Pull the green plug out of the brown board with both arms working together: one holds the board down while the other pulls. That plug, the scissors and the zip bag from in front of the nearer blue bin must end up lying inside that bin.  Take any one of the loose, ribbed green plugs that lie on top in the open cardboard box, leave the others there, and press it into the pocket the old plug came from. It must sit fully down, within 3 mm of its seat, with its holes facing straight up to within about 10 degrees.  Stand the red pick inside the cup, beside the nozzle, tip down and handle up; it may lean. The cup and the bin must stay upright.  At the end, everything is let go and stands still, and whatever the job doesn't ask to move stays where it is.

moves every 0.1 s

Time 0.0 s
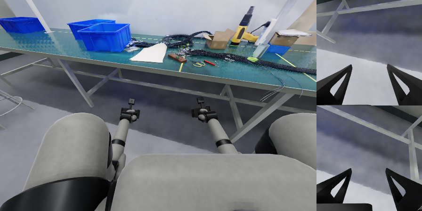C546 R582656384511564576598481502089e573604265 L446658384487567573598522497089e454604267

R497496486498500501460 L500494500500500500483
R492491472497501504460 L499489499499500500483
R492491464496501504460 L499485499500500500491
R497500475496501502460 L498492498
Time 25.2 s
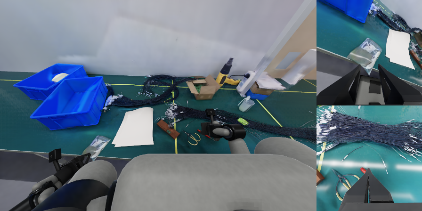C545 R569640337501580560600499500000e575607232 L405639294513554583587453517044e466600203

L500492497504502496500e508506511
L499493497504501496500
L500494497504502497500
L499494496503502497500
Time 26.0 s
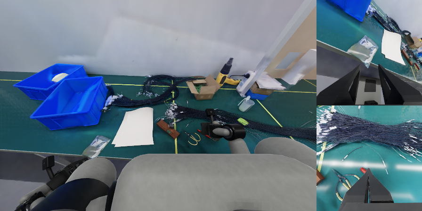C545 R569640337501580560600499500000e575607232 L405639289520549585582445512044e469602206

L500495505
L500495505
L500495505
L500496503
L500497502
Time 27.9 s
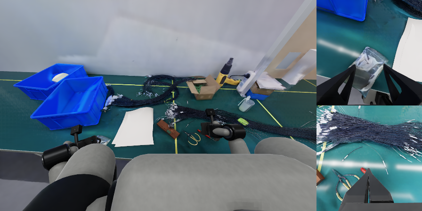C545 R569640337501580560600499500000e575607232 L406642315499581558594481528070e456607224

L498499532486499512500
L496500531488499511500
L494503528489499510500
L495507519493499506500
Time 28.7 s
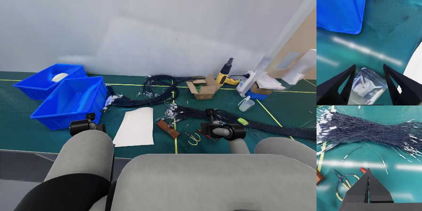C545 R569640337501580560600499500000e575607232 L404646330486589544595500531070e448607241

L500510494e498499491
L501511491
L500511490
L500511490
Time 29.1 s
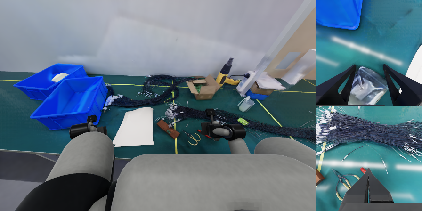C545 R569640337501580560600499500000e575607232 L405649328486589544595500530070e448607238

L500510490
L500510487499499500500
L500510484499499500500
L498509480504498502500
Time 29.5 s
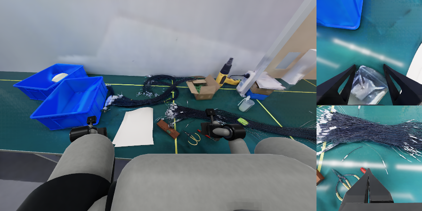C545 R569640337501580560600499500000e575607232 L405649327484586548595501530070e451607234

L498508477509497503500
L500509476511496503500
L500508477511496503500e527499465
L500503483508496502500e517497476
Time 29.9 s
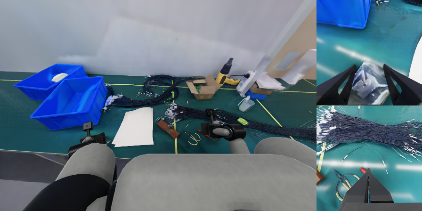C545 R569640337501580560600499500000e575607232 L404649322477575562594501534070e460608223

L500499489503497501500
L500491494504499500500
L499482495506500501500
L500483485508502495475
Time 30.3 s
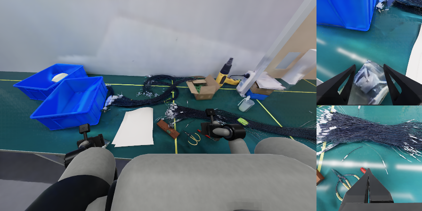C545 R569640337501580560600499500000e575607232 L404644319476570567594499535065e463607218

L503488477509504489475
L501495467508504486486
L504497467508505484500
L501497467508505485500
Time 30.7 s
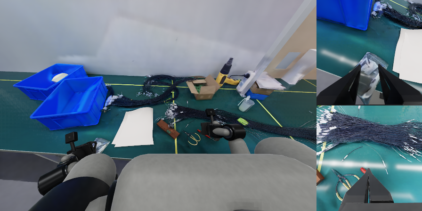C545 R569640337501580560600499500000e575607232 L404639308494563577594477527044e467604211

L501499467507504485500
L501500479503502490500
L501499483503503492500
L502497483505504491500e507499500
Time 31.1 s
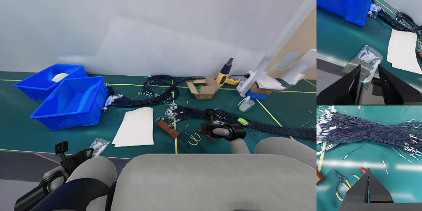C545 R569640337501580560600499500000e575607232 L405638300507557582590461519044e468602206

L498498479504502491500e509500502
L499500485503501493500
L500499489503501494500
L501498490503502495500
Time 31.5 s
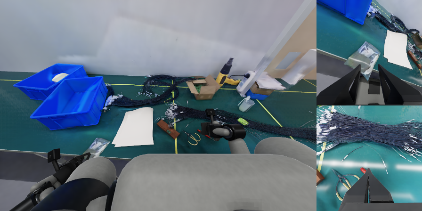C545 R569640337501580560600499500000e575607232 L405638294514552584586452516044e470602206

L500499490502502496500e505502505
L500499490501501496500e507503508
L499499491502500496500
L500498492502501496500
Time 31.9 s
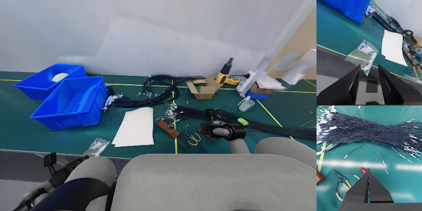C545 R569640337501580560600499500000e575607232 L405637291518550585584447513044e471603208

L499500492501501496500
L500499496e504502506
L500499498e505503507
hold
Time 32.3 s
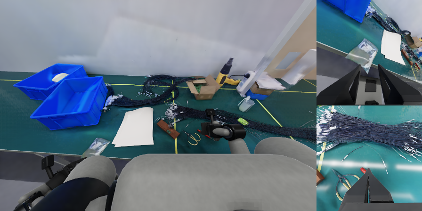C545 R569640337501580560600499500000e575607232 L405637289520549585583446512044e471603209

hold
hold
hold
R495498501498498502500 L500502496502498494500
R491497502497496504500 L500505494504496488500
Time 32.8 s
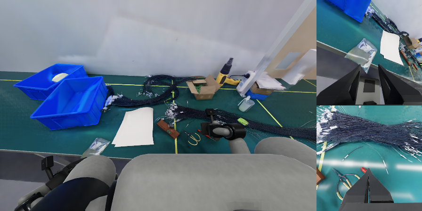C545 R568640337499581558600500501000e575607233 L405638289521546586580441512044e471604209

R488496504496494505500 L499508493505495484500
R487497504495494506500e494502516 L500506494505495483500e499505514
R486496505495494506500e493502517 L499506494505495483500e499505515
R486495505496495506500 L499506495505495484500
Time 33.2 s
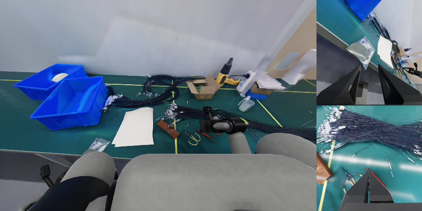C545 R564638339489584553599507509000e574608239 L405641286525534591562422512044e470605213

R483495505495494507500 L499508493505495483500
R484496504494494508500 L499507493505495482500
R484495505495494508500 L499506494505495482500
R484495504495494507500 L499505495506496482500
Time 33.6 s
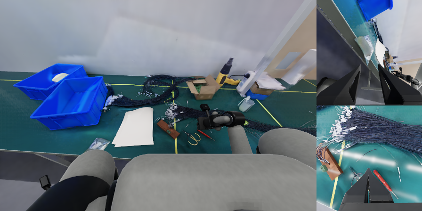C545 R558637340476586545597518516000e575607246 L405645282524521595539408510044e468606215

R484495503495494506500 L499506496506496482500
R489496504495494504500 L500507498505496483500
R490496504495494504500 L502506505506496483500
R490496503495494504500 L502505511506495483500e490500504
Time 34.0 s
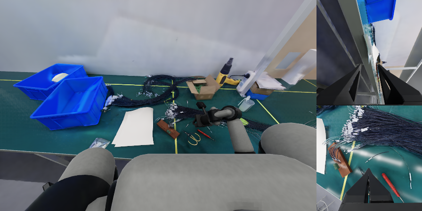C545 R552636342465586537593528522000e580604253 L406648282521507598514401504044e465606218

R489496503495494505500 L503504519505496486500e492501507
R488496503495494505500 L503505521502498490500
R489496504495494504500 L504503523501499494500
R488496504495494504500 L505500526
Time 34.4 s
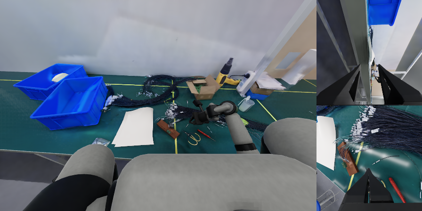C545 R546634343455585528588538527000e583601259 L406649290518501598502400501044e463607222

R489496503494494504500 L504500520
R489495503495494504500 L504500514
R490495504495494504500 L503500507499500500460
R488495503495494505500 L502501503499500500460
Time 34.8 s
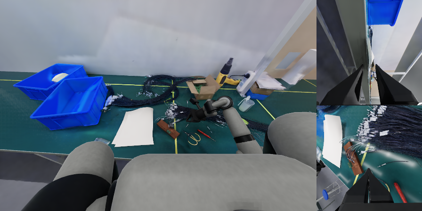C545 R542633345448583519583545531000e586596266 L408649294518500598501400500020e464608226

R489495502495494506500 L501493502499501500470e500498495
R489495502496494505500e518478515 L501485503499501501490e502498495
R495497502498497502500e518479510 L499477505499500505500
R501497502 L497476505498499508500
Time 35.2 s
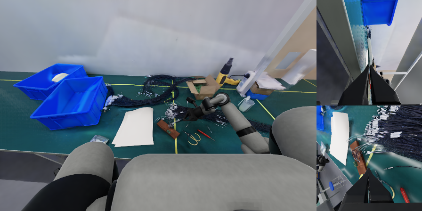C545 R538632345442581511579551534000e591590271 L407642296518502598505400501002e465608225

R503499501 L497476508499500512500
Re512487502 L495477511499500516498
Re516482503 L492477512498500519498
R505500502 L492478512498500520498e503499496
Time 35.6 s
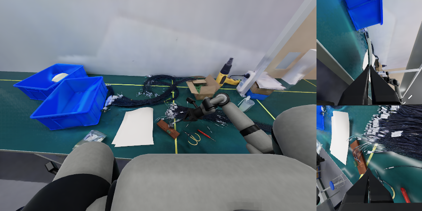C545 R538632345442581510578552534000e595587271 L405633300518508598527404503002e468609226

R503499503 L491478512498499520498e502498495
Re513483503 L492477510498500519498
Re517477505 L492479509497500519498
R503499500 L491478510498499520498
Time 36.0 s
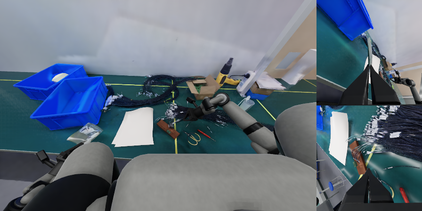C545 R538632345443581511579551535000e598582273 L402623305515514598552415504002e468608225

R502499501 L490478512498499520498
R498499499e512481504 L489478514497499519498
R498499499e514477505 L487476518497499519498
R502498499 L485474523498499520498
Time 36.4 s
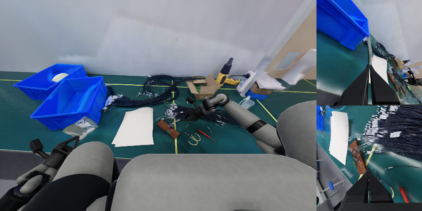C545 R538632345443581511579551535000e601578274 L397615310509521597572431508002e467608226

R501499501 L489480518499500514498
L490481517499500513498
Re508482504 L487479521498500516498
R499500498e509481504 L491483517499500512498
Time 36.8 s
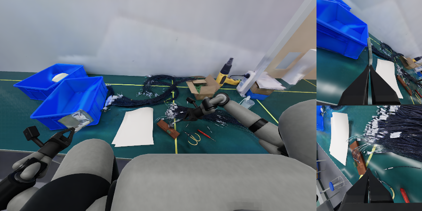C545 R537632345442581511579552534000e602576274 L393607317505524597584446509002e462608228

R503498501 L491480518499500513498
R502498502 L487479520498499516498
L490482517499500513498
L491478520500501514498
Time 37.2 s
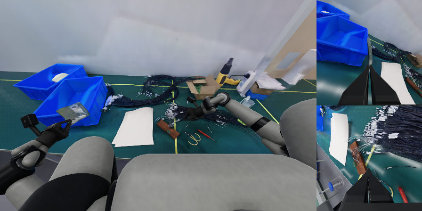C545 R538632346443581512579551534000e603574275 L389601323501526596592461510002e457607230

Re505486504 L488476522499500517498
Re505486504 L489478518499499514498
R502498501 L490479516500499512498
R501498502 L490481516500499512498
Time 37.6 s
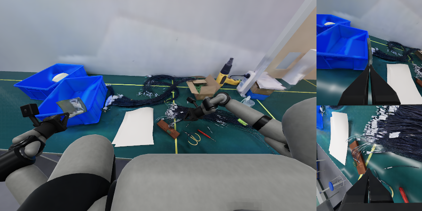C545 R538632345443581511579551534000e604571275 L386595330497528596597477510002e452606232

L489480517500499513498e480492501
L490482513500499511498e483492500
Re503487503 L491486510499499509497
R499500498e504486503 L493491508499499506498
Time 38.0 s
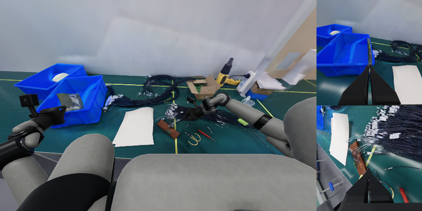C545 R538632345442581511579551534000e605569276 L383589335493528596599490510002e446604233

L495492507500499505498
R501499501 L495493506500499505498
L495494505500499505498
L495493506500500505498
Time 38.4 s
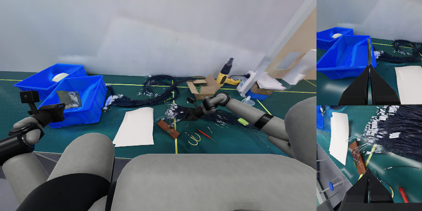C545 R538632346442581511579551534000e605568276 L382587337492528596599495510002e444603233

Re502489503 L495493506500500505498
Re502488504 L496495504500499503498
R501498501 L498497502
R500498502 L498498501e496497497
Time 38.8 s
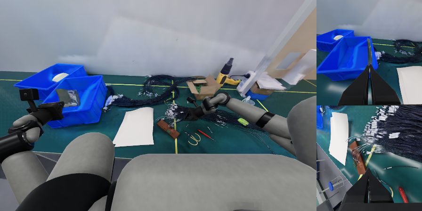C545 R538632345443581511579551534000e606565277 L381585338490527596599498511002e443603234

L498499501e496497497
hold
hold
hold
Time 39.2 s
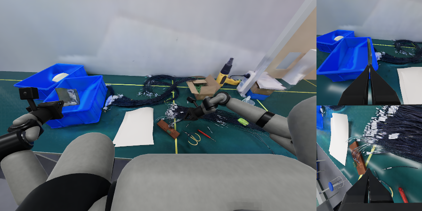C545 R538632346443581511579551534000e606565277 L381584338490527596599499510002e442602234

hold
hold
hold
hold
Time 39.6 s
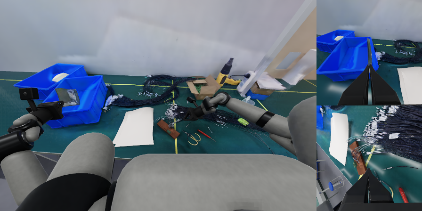C545 R538632346442581511579551534000e605565277 L381585338490527596599499511002e442602234

hold
B500504495
B499509490
B498514486
B497517486
B497518484
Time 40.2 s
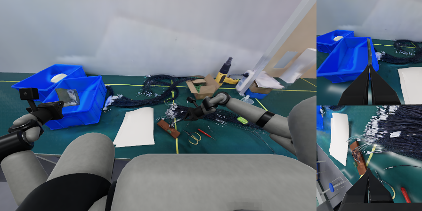C546 R539630344443581511579551534000e607564276 L382583337490527596599499511002e443601232

B497519483
B497519483
B497519483
B497519484
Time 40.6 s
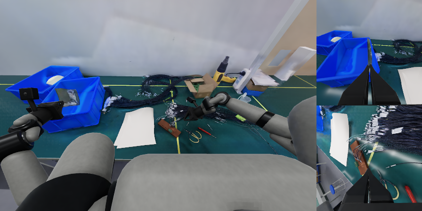C546 R538631345443581512579551533000e604564276 L381584340491527596600499509002e440601235

B497518484
B497518484
B497518484
B497519483
